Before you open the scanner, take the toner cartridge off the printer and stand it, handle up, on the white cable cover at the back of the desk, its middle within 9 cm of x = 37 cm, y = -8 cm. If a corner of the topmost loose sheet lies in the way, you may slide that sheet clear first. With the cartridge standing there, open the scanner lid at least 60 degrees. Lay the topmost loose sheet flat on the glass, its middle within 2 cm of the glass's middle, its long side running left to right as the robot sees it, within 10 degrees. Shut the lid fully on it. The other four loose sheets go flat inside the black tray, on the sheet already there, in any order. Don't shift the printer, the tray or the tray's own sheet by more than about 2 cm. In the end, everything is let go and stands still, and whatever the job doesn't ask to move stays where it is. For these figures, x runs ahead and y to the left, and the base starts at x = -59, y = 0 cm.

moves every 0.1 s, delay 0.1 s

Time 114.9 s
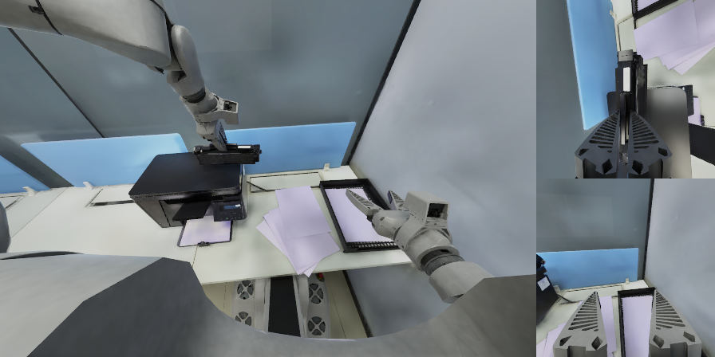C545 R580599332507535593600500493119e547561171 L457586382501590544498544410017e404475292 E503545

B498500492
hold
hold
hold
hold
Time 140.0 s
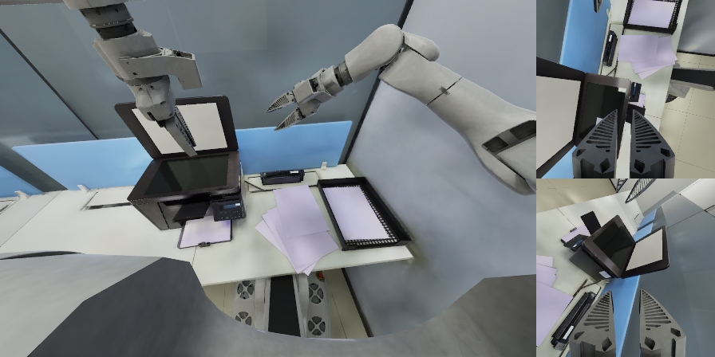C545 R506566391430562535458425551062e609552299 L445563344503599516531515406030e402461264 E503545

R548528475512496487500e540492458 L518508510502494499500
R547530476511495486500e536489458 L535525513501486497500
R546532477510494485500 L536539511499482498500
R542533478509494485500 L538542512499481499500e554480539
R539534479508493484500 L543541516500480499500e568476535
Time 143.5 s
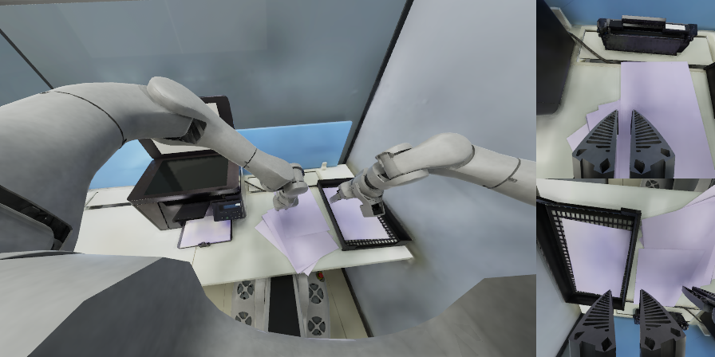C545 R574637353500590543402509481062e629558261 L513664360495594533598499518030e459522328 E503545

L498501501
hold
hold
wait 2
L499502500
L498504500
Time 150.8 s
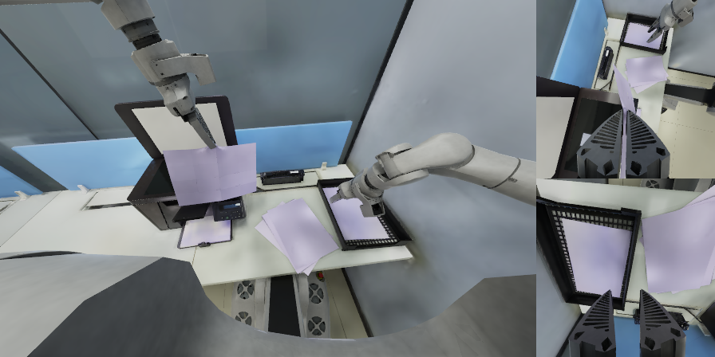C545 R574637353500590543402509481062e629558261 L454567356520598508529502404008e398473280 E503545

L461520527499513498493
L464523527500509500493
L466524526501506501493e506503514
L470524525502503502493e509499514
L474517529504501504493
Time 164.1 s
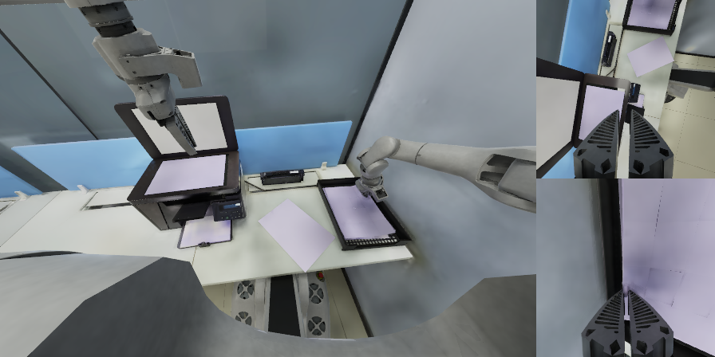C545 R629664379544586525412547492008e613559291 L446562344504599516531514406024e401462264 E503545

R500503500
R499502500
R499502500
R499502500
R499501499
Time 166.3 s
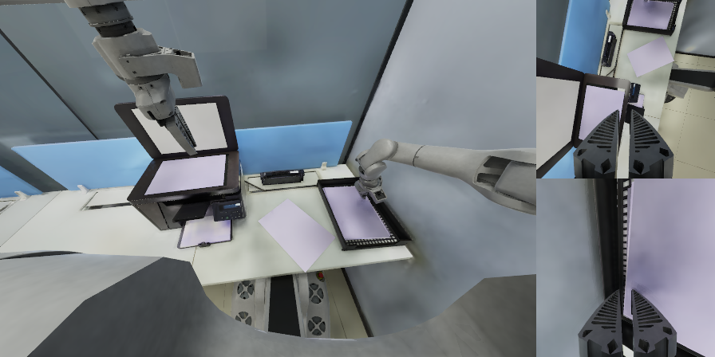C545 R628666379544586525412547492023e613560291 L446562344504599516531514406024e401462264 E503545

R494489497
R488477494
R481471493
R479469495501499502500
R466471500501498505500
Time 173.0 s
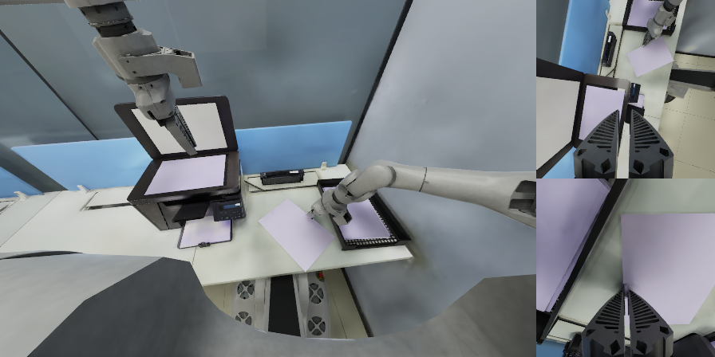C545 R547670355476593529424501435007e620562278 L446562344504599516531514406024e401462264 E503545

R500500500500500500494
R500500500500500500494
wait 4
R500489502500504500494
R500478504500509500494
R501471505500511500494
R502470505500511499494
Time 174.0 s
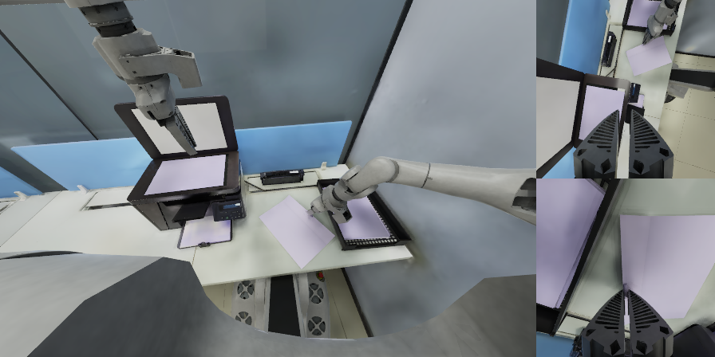C545 R547664356478593531419500442007e621561279 L446562344504599516531514406024e401462264 E503545

R504465505501512499494
R505461504501513499494
R507457506501515499494
R508454507501516499494
R510454507502516499494e503491504
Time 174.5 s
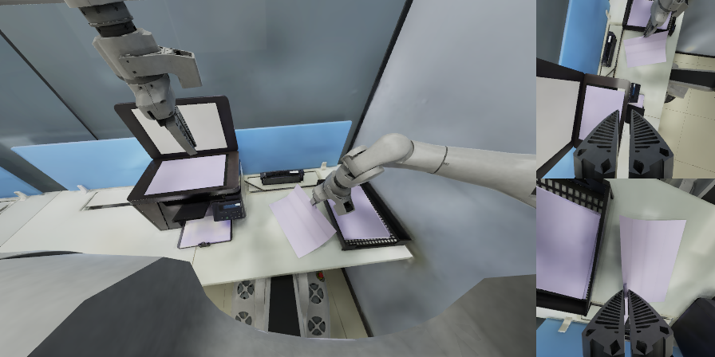C545 R550643356489593535406502466007e623556280 L446562344504599516531514406024e401462264 E503545

R512456507502515498494e503490504
R520470503501513497494
R527476506501510496494
R539487506501507495494
R547495508501505494494
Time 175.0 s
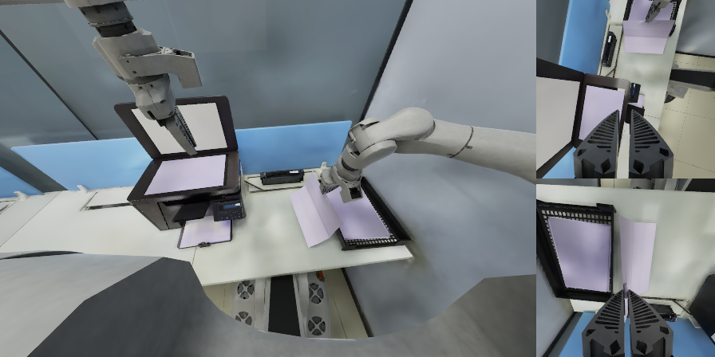C545 R560628358501593537402507484007e625551281 L446562344504599516531514406024e401462264 E503545

R553500506500503492494e511485489
R554501508500503492494e510486490
R554501510501503492494
R553506507500503492494
R551514504499502492494
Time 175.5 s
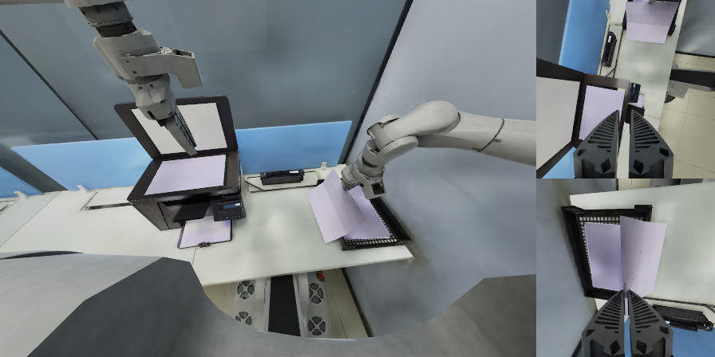C545 R584628361515592537403520490007e629546276 L446562344504599516531514406024e401462264 E503545

R550519504498502493494
R547526501497502493494
R546529501497501493494
R540531500497501493494
R537531499496501494494
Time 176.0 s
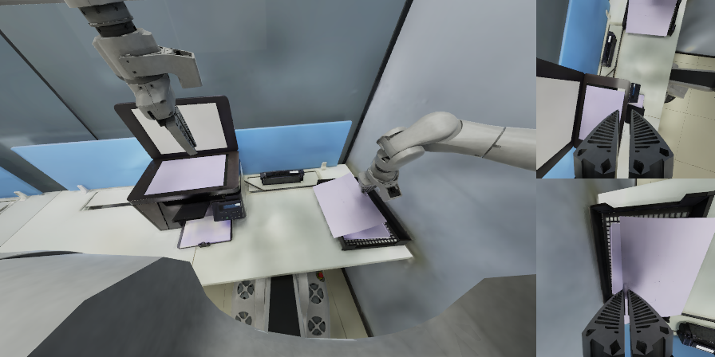C545 R610639364529590534406533492007e629547273 L446562344504599516531514406024e401462264 E503545

R532531499496501494494
R530531499496502494494
R525532499496502495494
R524531500496501495494
R518529499496500496494
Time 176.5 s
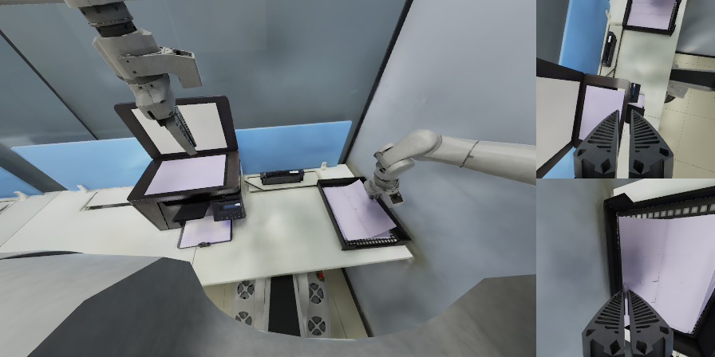C545 R624652365537589528409541493007e627552276 L446562344504599516531514406024e401462264 E503545

R512527498497500496494
R508524498499500496494
R504521499500500497494
R502517499
R501514499500500498494
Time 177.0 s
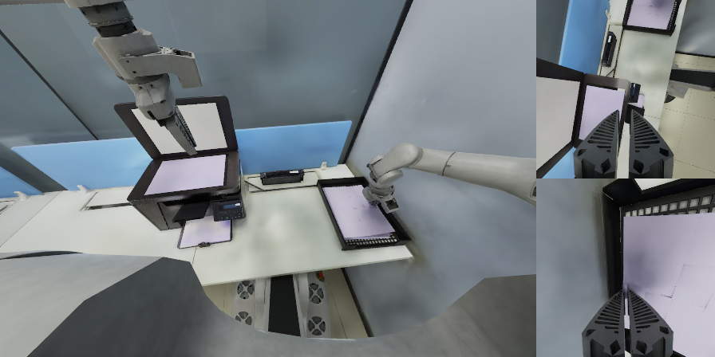C545 R629662365542587526411546492007e623557278 L446562344504599516531514406024e401462264 E503545

R502510499
R502507499
R502505500
R501504499
R501503499
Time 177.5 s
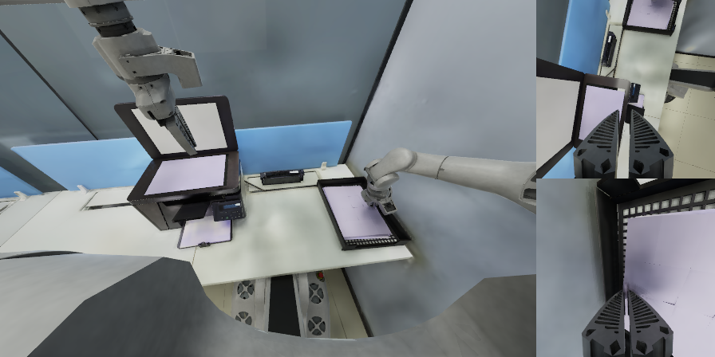C545 R629665365544586526412547492007e622558279 L446562344504599516531514406024e401462264 E503545

R501503499
R501503499
R500502500
hold
hold
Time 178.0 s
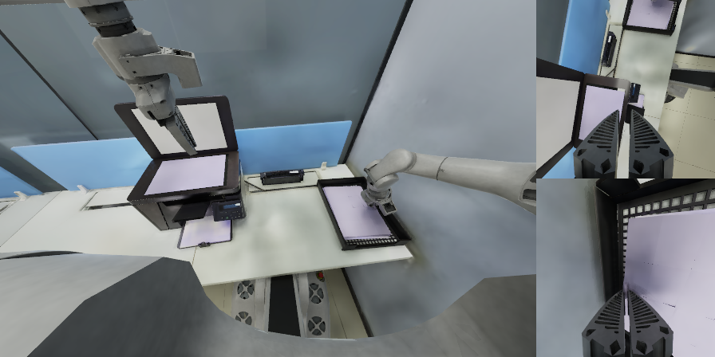C545 R629665364544586526412547492007e622558279 L446562344504599516531514406024e401462264 E503545

hold
hold
R500501500500500500514
R500500500500500500506
hold
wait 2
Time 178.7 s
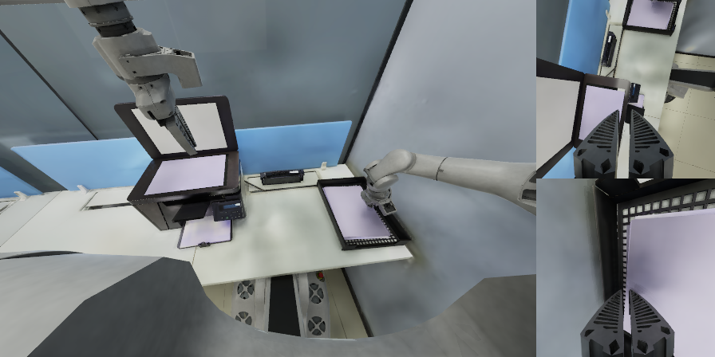C545 R629666364544586526412547492013e622558279 L446562344504599516531514406024e401462264 E503545

hold
hold
R500500500500500500513
R500500500500500500513
R500500500500500500507
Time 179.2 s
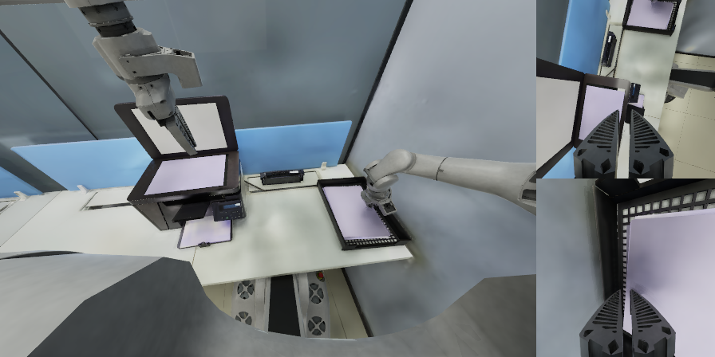C545 R629666364544586526412547492024e622558279 L446562344504599516531514406024e401462264 E503545

hold
hold
hold
R494488496
R488475493
R480468495
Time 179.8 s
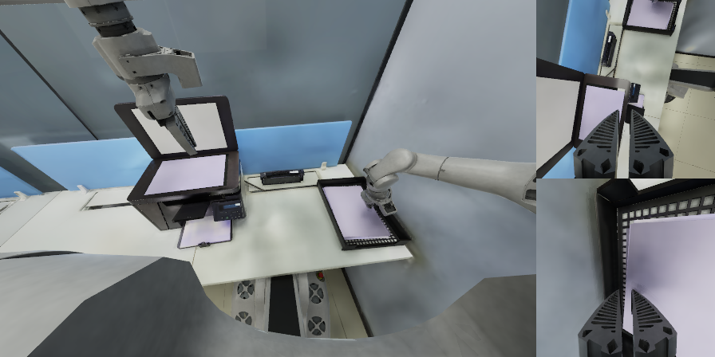C545 R627661362544586525412547492024e623557278 L446562344504599516531514406024e401462264 E503545

R476468497500499502500
R463470502501498505500
R454471506502497507500
R448472508502497508500
R448471508501497509500
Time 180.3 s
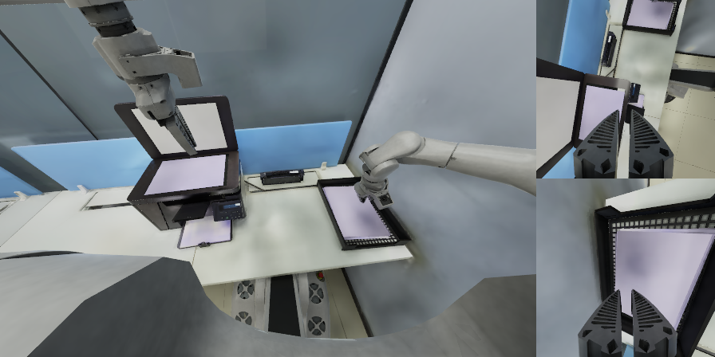C545 R610649361537589527409541490024e624553280 L446562344504599516531514406024e401462264 E503545

R447470511501499510500
R449468513500501510500
R449467516499504512505e492479526
R452466519498507513505e490477527
R453461525498510515506
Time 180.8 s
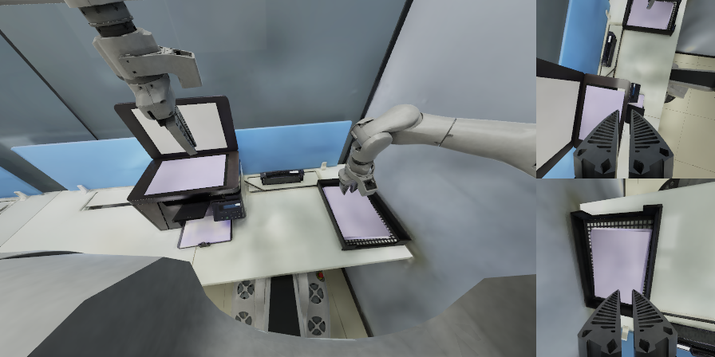C545 R585635364520595523403523491027e621547288 L446562344504599516531514406024e401462264 E503545

R455463524497511515500
R455463523496511515506
R454463522496511515500
R455465522496511515506
R455466521496511515500e485478520
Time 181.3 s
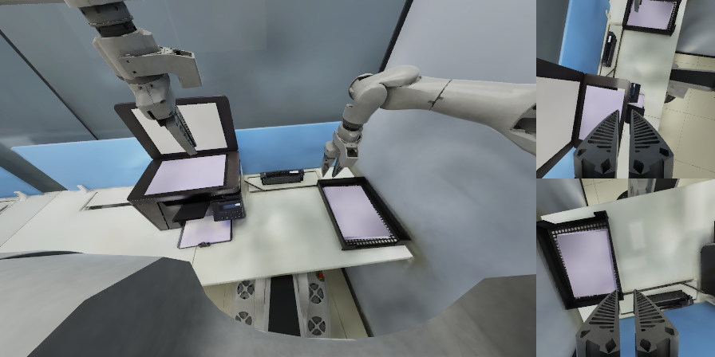C545 R562618374497599514401496510035e614539300 L446562344504599516531514406024e401462264 E503545

R454464521496511515505e485477518
R454460524496511516500
R454463521496511516506
R454465520496511516505
R453465520495511516506e483485513
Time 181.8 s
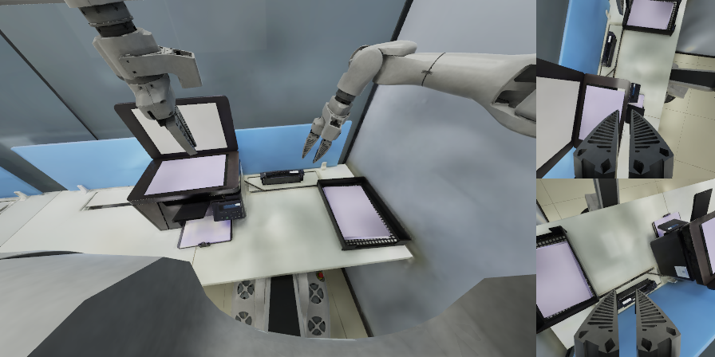C545 R537600383469595508411469532043e605531309 L446562344504599516531514406024e401462264 E503545

R453465520495511515500e483484512
R454461523496511515505
R453464520496511516500
R453465519495511516506
R454467517494511515505e487494507
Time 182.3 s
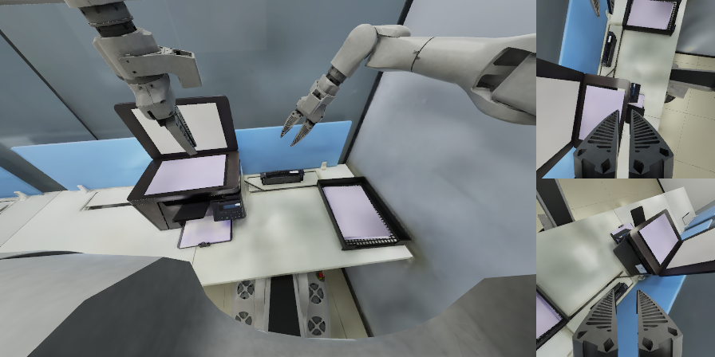C545 R516584392448585507428452550049e598528314 L446562344504599516531514406024e401462264 E503545

R453467518495511516506e488494506
R455464520496512515500
R455465519495512515505
R453466517495511516500
R454469516494510516506
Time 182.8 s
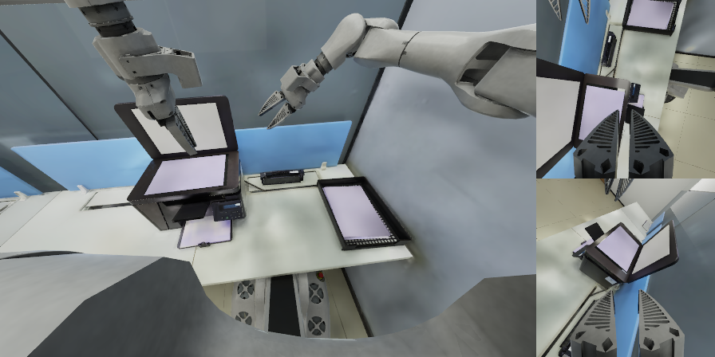C545 R494567401429569513455441567056e592527316 L446562344504599516531514406024e401462264 E503545

R455470515494510515505
R460473515495509513505
R465476512496508512500
R472481509497507510500
R477485506497505508500
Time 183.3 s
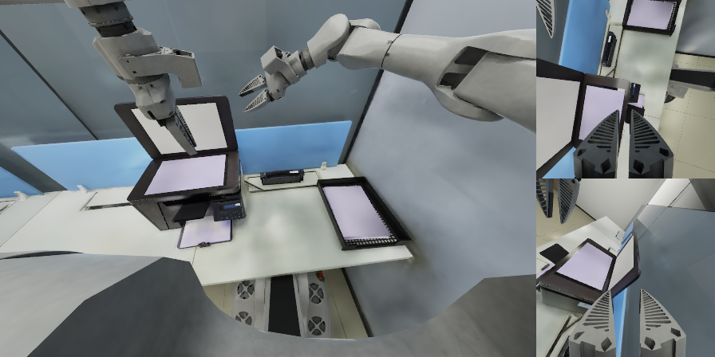C545 R474553408417552521482439577063e587528318 L446562344504599516531514406024e401462264 E503545

R484489504498503505500e491506502
R489493503498502503500
R495501502
R498500501
hold
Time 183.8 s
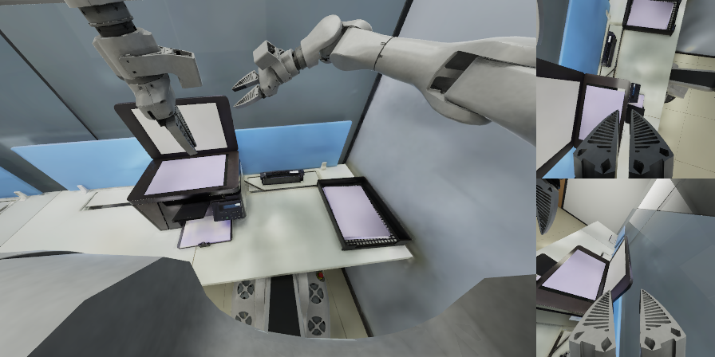C545 R469550410415547523489440580063e584530319 L446562344504599516531514406024e401462264 E503545

hold
hold
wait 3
R487506503
R475511506501500501500
R468515506
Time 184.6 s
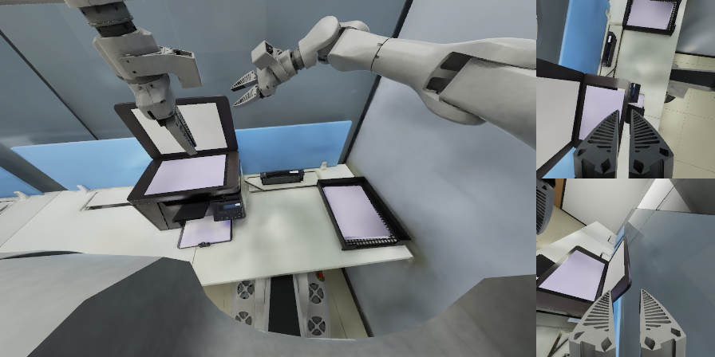C545 R466550411415546524490441580063e583531319 L446562344504599516531514406024e401462264 E503545

R468517505
R479515489503499501500
R490512473506498502500
R504515464507499502494
R509517459508499501494e547522482
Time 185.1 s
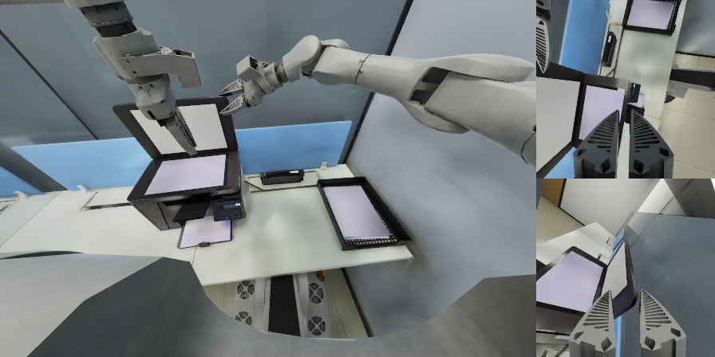C545 R455555406413542525491435576062e582535318 L446562344504599516531514406024e401462264 E503545

R511522456508499501492e543525478
R510524457508499502500
R509529458508499502494
R508531459508499502500
R508534461509498502494
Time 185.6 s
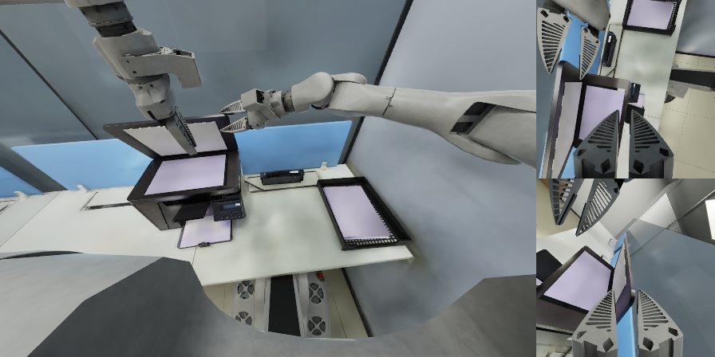C545 R458565383410533530492423563049e602547306 L446562344504599516531514406024e401462264 E503545

R507535464510498502500
R505536466511498503500e517530471
R504536468512498503500e513531471
R503537471511498503500
R502537474511498502500
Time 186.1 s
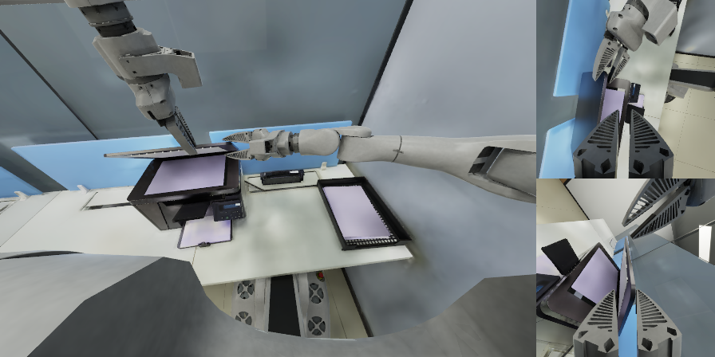C545 R461580370409523534494411546044e610558295 L446562344504599516531514406024e401462264 E503545

R502535479510498502500
R501534481509498503500
R502531486509498502500
R500529487508498501500
R501522491506499501500e496515489
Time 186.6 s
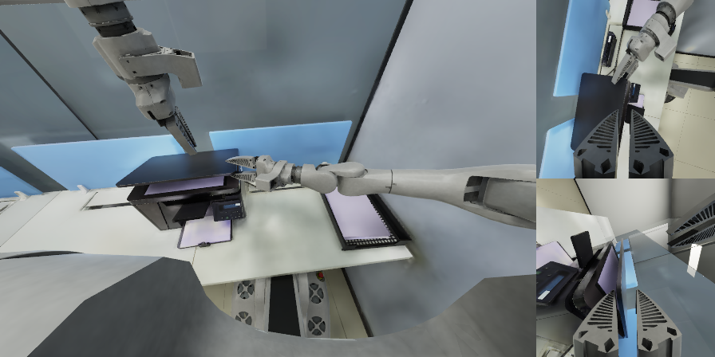C545 R462596362407514535496404528044e611566287 L446562344504599516531514406024e401462264 E503545

R503518492504499501500e497513490
R507511494502499502500
R509507496502499501500
R511505497
R512505497
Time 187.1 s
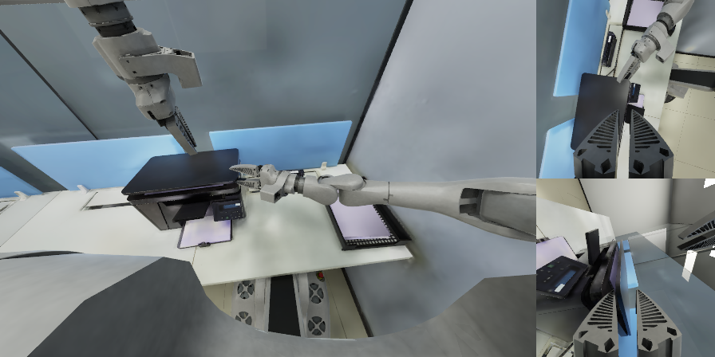C545 R465603361407510535497402522044e611570283 L446562344504599516531514406024e401462264 E503545

R512504495
R512503494
R512501492
R512500491
R519495488
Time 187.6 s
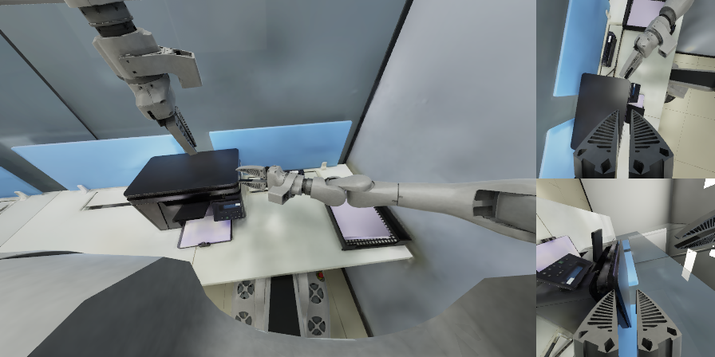C545 R471603360407510536497402522044e615568280 L446562344504599516531514406024e401462264 E503545

R525491486
R528489486
R528487488
R523488491e514491483
R519489493e510493485
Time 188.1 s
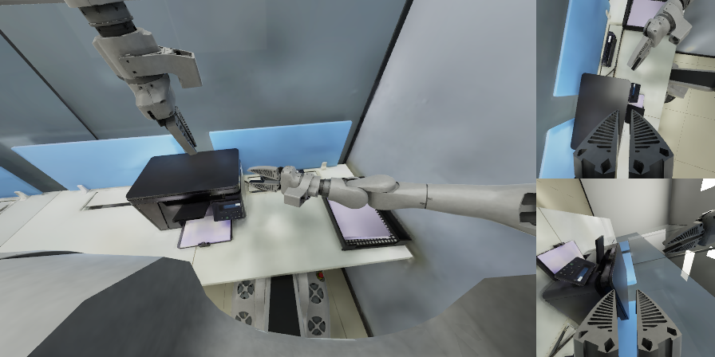C545 R483599355407510535497402521044e623562273 L446562344504599516531514406024e401462264 E503545

R512498490
R507498493
R503497496
R501498497
R499498497
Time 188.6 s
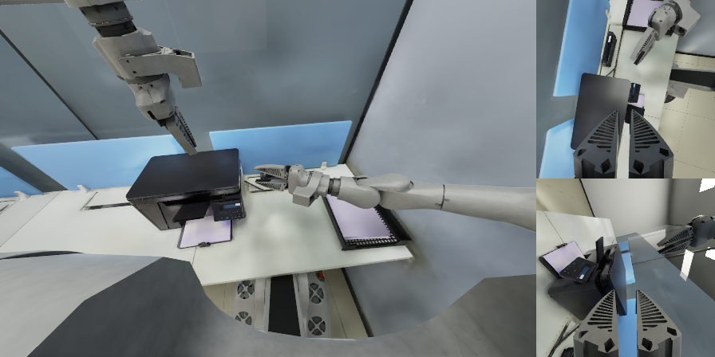C545 R488597353407511535497402522044e626560269 L446562344504599516531514406024e401462264 E503545

R499498498
R499498498
R499498498
R499498498
hold
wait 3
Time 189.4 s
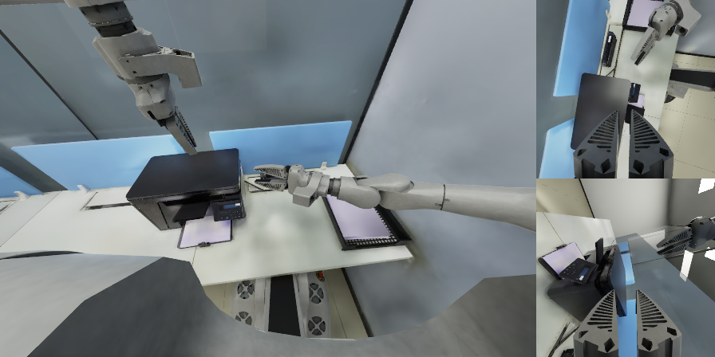C545 R488597352407510535497402522044e626560269 L446562344504599516531514406024e401462264 E503545

hold
hold
hold
hold
hold
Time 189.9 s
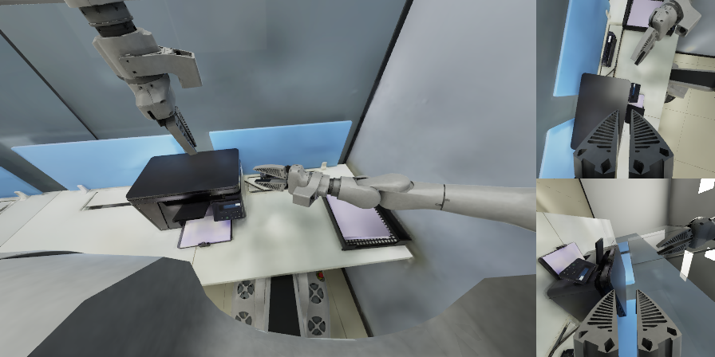C545 R487596352407510535497402522044e626560269 L446562344504599516531514406024e401462264 E503545

hold
hold
hold
hold
hold
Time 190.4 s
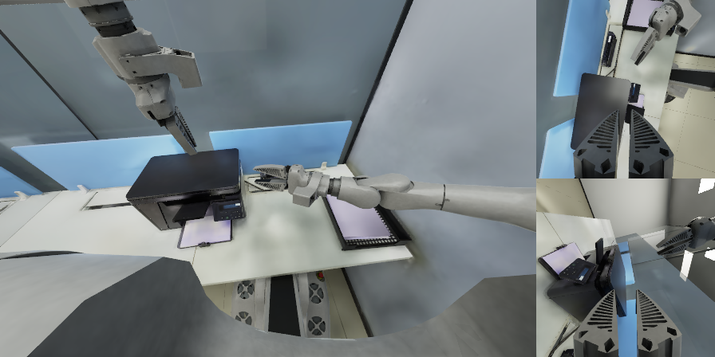C545 R487596352407510535497402522044e626560269 L446562344504599516531514406024e401462264 E503545

done
